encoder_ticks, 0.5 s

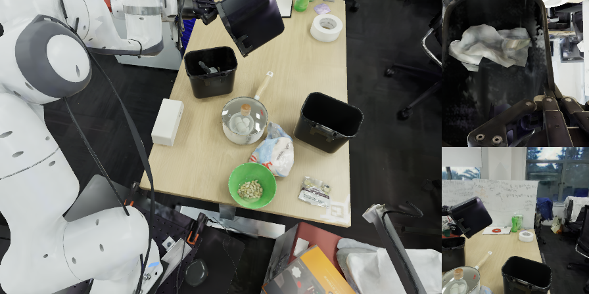R joints 45 40 -35 -90 -73 128 124, 793 55 317, 61 -75 -23, 78 62 8, 4. Camera 74 -262 885, 40 19 -90, 41 -91 -1
2559,2507,1655,1020,1221,3504,3464,4

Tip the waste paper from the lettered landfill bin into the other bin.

2639,2566,1632,998,1160,3387,3576,0
